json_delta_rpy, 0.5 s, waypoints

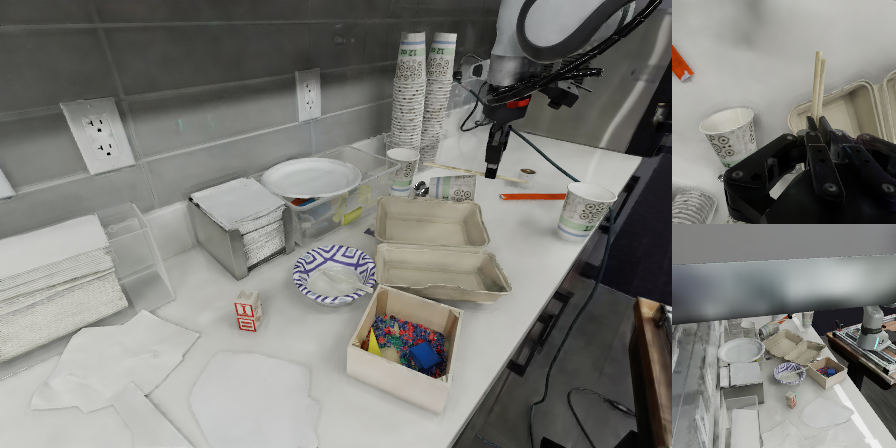R 454 -206 153, -5 -2 -100, -5 100 -1, 8. Camera 388 501 432, 45 -71 -54, -84 -54 0

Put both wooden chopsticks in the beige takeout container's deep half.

{"arm": {"position": {"x": 52.8, "y": 78.6, "z": -74.6}, "rotation": {"roll": 1.0, "pitch": -5.7, "yaw": -8.3}, "grip": 0.00}}
